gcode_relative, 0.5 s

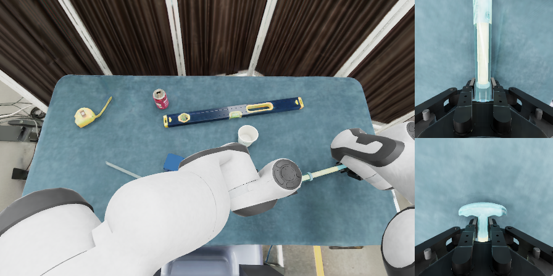R 456 -523 36, -1 0 -100, -95 -30 1, 16. L 354 -195 40, 0 0 -100, -95 -30 0, 24. Camera 251 -23 853, 35 0 -94, 3 -100 1

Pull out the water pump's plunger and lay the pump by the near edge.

T1 G91 G1 X-112.4 Y-48.1 Z-1.4 A-0.1 B0.0 C-8.9 S0.3
T2 G91 G1 X-71.3 Y49.9 Z-2.1 A-0.1 B-0.2 C-8.9 S0.0
